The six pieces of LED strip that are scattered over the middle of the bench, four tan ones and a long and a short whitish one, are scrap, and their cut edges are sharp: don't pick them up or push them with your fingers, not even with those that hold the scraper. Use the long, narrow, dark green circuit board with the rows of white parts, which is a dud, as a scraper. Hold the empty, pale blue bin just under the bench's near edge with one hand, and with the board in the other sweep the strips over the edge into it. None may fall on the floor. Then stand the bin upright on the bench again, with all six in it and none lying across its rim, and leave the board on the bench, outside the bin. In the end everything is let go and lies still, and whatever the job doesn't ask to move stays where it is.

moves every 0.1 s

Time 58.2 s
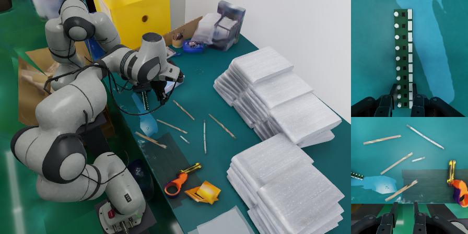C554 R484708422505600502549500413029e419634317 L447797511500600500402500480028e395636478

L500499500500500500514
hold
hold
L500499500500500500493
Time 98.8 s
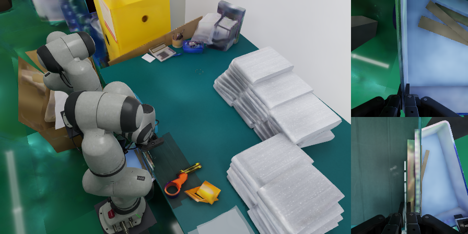C554 R460793406491599494414489451006e450631349 L416814405481596478576500435006e394646435

R495500498
R495500498
R494500497
R495500498
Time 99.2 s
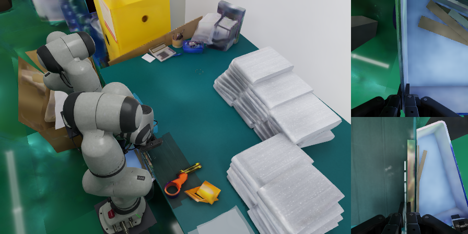C554 R458793405491599494414489451006e450631348 L416814405481596478576500435006e394646435

R496500499
R497500500
hold
hold
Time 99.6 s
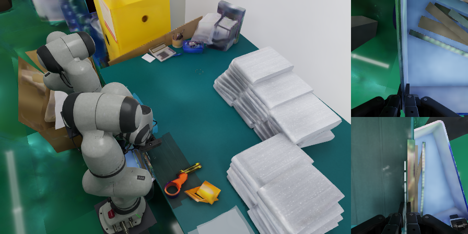C554 R457793405491599495413489451006e450631348 L416814405481596478576500435006e394646435

hold
L499500502
L498500504
L496500506
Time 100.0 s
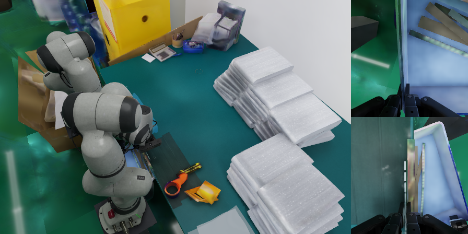C554 R457793405490599495413489451006e450631348 L415814406481596478576501435006e394646436

L496499507
L497499507
L498500505
R499500499 L499500502
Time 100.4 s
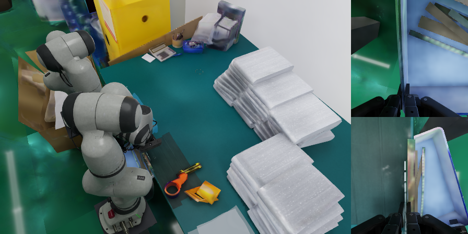C554 R457793405490599495413489451006e449631348 L414814408481596478576500435006e394645436

R498501498
R495500497
R494500497
R495499498
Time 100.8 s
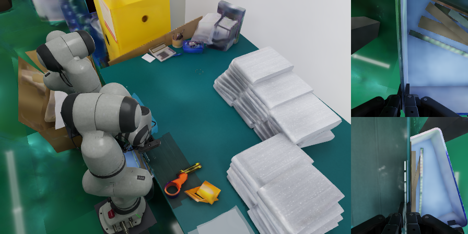C554 R455794404490599495414489451006e449631347 L413814408481596478576500435006e394645436

R495500497
R494500497
R493500497
R495499499
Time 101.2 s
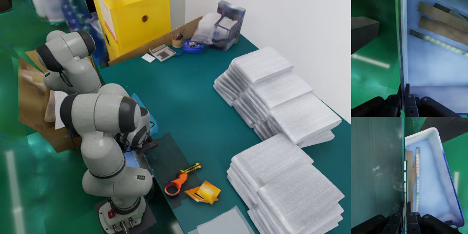C554 R453794403491599495414489451006e449631347 L413814408481596478576500435006e394645436

R496499499
R497499499
R498500499
hold
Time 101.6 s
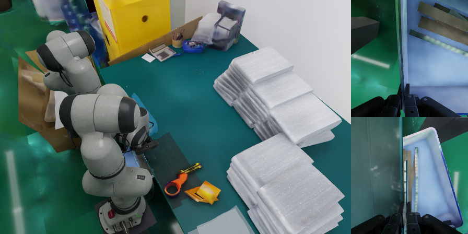C554 R453794402490599495413489451006e448630346 L413814408481596478576500435006e394645436

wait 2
R502495501 L497501501500501500494
R504491502 L493502501500503501494
R513484504500500499493 L486503503501506501494
R520482505501500498493 L481504504501509501494
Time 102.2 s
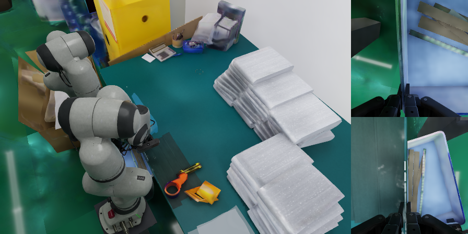C554 R456789404491600496413490451006e449630341 L410814409479595479572501431006e394645436

R534482507502500495493 L473506506501512501494
R541483507502500494493 L469507508502514501494
R552489507503500492493 L469503508502513501494
R556494508504500491493 L472498506502512500494
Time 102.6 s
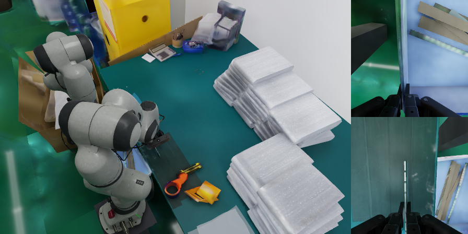C554 R473783407500600501413501451006e451629336 L398816412474595485557503418006e391645434

R560499508505500490493 L479486504501510500494
R561501508505500489493 L484478504501507500494
R562501508505500489493 L491467503500503501494
R561501508505500489493 L494461503
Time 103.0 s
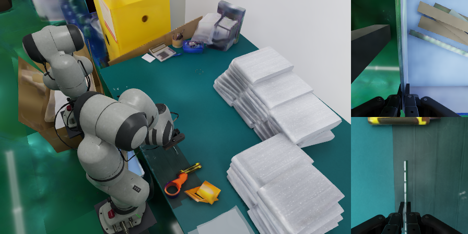C554 R495783410513599508414515451006e456630340 L392809413473596488550503414006e383639440

R561501508506500490493 L498456502
R562501509506500489493 L498455502
R558502508505500490493 L497456503
R556503509505500490493 L498457503
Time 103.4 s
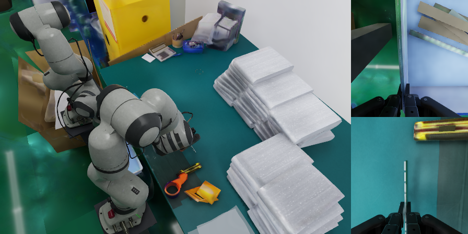C554 R519783413526595515417531453006e467633347 L392791412473596487550503414006e367629462

R546507509505500491493 L502459504
R540510506505500491493e471530579 L505461506
R543511505504500490493e474534576 L513470511
R542509507504499490493e481534564 L520477515
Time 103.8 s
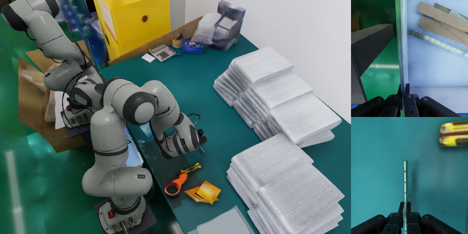C554 R532787415533592519419538455006e463641368 L395775414473596487550503414006e350629480

R518513504502499495493 L532487520
R499515497 L539492523
R503506498 L545497527
R502506500e506501499 L546500528
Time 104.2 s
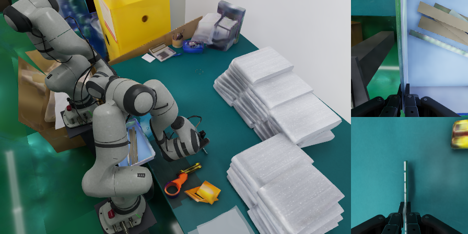C554 R536792416536591522421542455006e460649380 L410771423473596487551503414006e352629479

R500504501e507497495 L545501530
R501501499 L542502532
L537503537500501500494
L534503540
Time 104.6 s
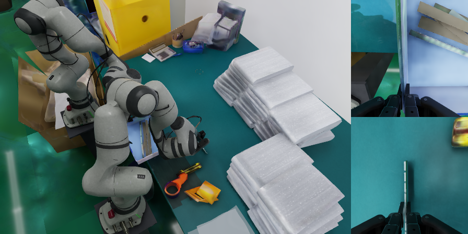C554 R536793416537590522421543455006e462648378 L429772438474596487550502414006e364628474

L529504544
Re504496494 L526506545499501501494
Re505496494 L521509540
L518511535499500500494
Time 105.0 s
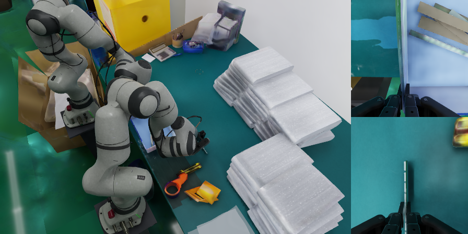C554 R536793416537591521421542455006e463648377 L440775455474595486550501413006e372629474

L513514524
L510516517
L504519508
L502520502
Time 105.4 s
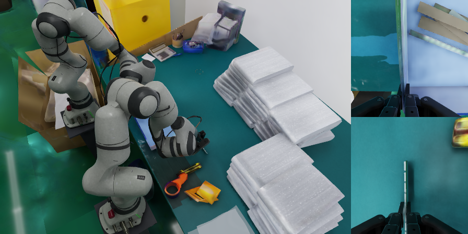C554 R536793416537591521421542455006e463647377 L443782462474596486550500413006e380630473

L500518500
L500515499
L500509499
L499507500
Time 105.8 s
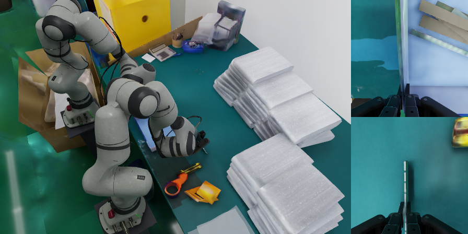C554 R536793416537591521421542455006e463647377 L443787462475596486550500413006e385632471

L500504500
L500502500
hold
hold
hold
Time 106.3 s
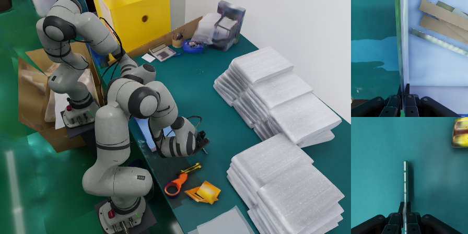C554 R536793416537591521421542455006e463647377 L443787462475596485550500413006e385632471

R500500500500500500520 L499501500500500500529
R500500500500500500520 L499501500500500500529
R500500500500500500519 L499501500500500500528
R500500500500500500510 L499501500500500500518
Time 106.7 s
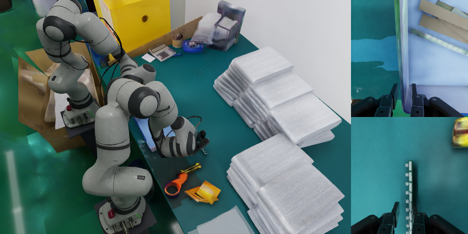C554 R536793416537591521421542455026e463647376 L443787461474596485550500413031e385632471

R498495499 L501496501500500500509
R496491498 L502491501
R494480496498500502500 L505480502
R493472495497500504500 L506472502501500500500
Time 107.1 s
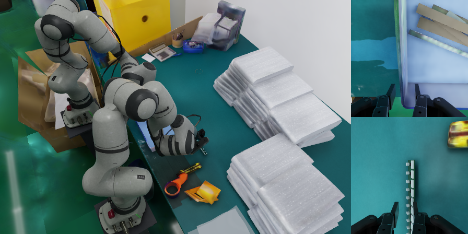C554 R535788416535591520421540455027e463642369 L445783461475596485550500413035e381631472

R496458496495500508500 L509461500502500497500
R497453495494500511500 L509455497504500495500
R500448498491500516500e489478435 L509452492505500493500
R499442503488499520500e481485456 L509454490505500493500
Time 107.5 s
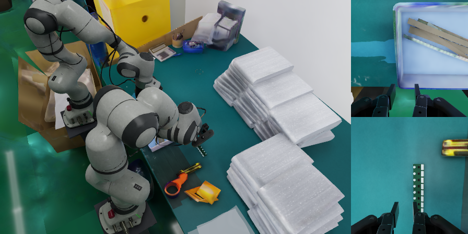C554 R535772414523597512416526453027e464632345 L450764459483598490550499413035e366628476

R498445506489499521500e485492475 L508464489505500493500
R500453506491499519500e495498492 L507471491505500494500
R503475503494500512500 L504481494504500496500
R504492501496500506500 L502487497503500497500
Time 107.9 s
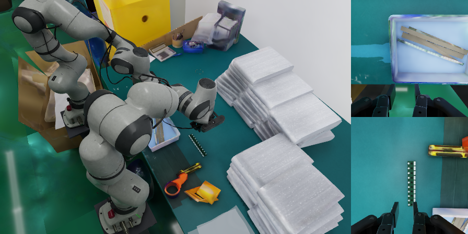C554 R535756416501600501413502450027e461630340 L453754454491599495550500413035e357628477

R501500501498500503500 L500494500
L499498501
R501501499 L499500503
R501502499 L500500503
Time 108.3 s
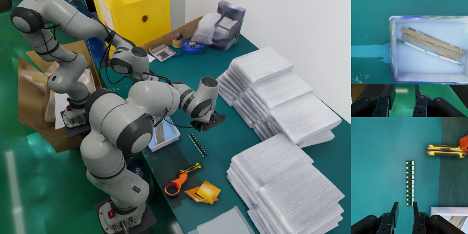C554 R535755416499600500413500450027e461631341 L453753454492600495550500413035e356628477

R502502499 L500499502
R501502500
hold
hold
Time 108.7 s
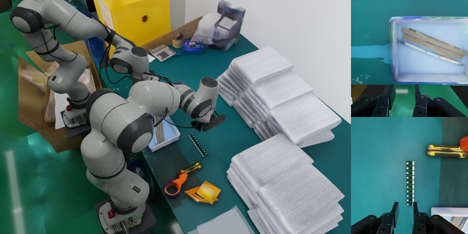C554 R535756416499600500413500450027e462631341 L453753455492600496550500413035e355628477

hold
hold
hold
hold
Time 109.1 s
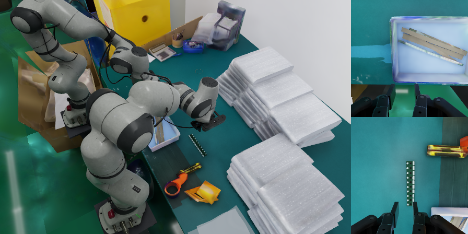C554 R535756416500600500413500450027e462631341 L453753455492600496550500413035e355628477

hold
hold
hold
hold
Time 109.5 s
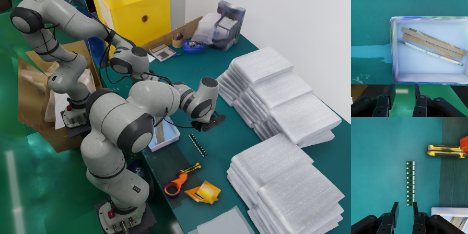C554 R535756416500600500413500450027e462631341 L453753455492600496550500413035e355628477

hold
hold
hold
hold
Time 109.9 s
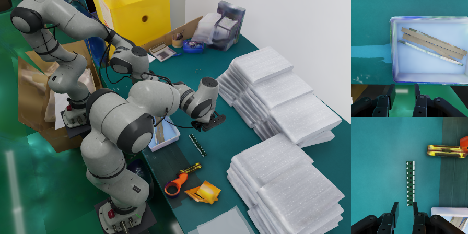C554 R535756416500600500413500450027e462631341 L453753455492600496550500413035e355628477

done
